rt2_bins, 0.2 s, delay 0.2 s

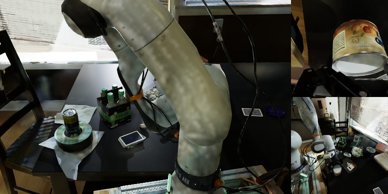R 264 -159 85, -4 -57 -82, 100 2 -6, 85. Camera -491 229 772, 83 -15 -53, -18 -98 -1

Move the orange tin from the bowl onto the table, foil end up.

0 128 128 128 128 128 128 127
